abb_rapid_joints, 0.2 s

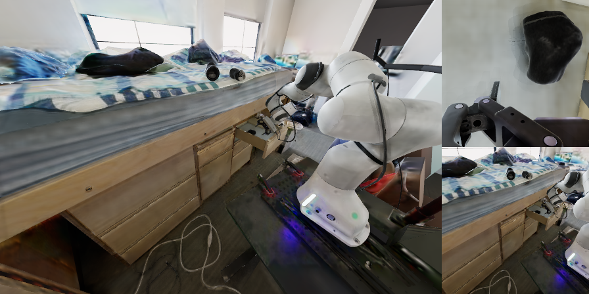R joints -44 71 12 -74 53 153 -17, 658 -392 -486, 56 21 -80, 77 23 60, 88. Camera -48 488 111, 66 -46 -59, -54 -84 4
MoveAbsJ [-44.0,71.4,11.6,-73.9,53.3,153.3,-17.2], vmax, fine, tool0;
g_MoveTo 87.5;

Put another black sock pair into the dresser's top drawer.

MoveAbsJ [-48.6,57.3,13.6,-91.2,55.2,153.6,-22.1], vmax, fine, tool0;
g_MoveTo 87.6;
